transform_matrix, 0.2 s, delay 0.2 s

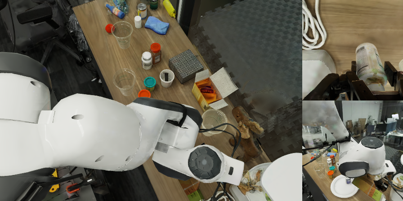R 618 -230 103, 32 1 -95, 0 100 1, 43. Camera 364 -270 948, 18 38 -91, 90 -43 0
matrix: -0.948 -0.001 0.318 0.618 0.002 1.000 0.009 -0.230 -0.318 0.010 -0.948 0.103; gripper: 0.043

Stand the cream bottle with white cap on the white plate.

matrix: -0.947 0.001 0.322 0.621 0.004 1.000 0.007 -0.232 -0.322 0.008 -0.947 0.102; gripper: 0.003
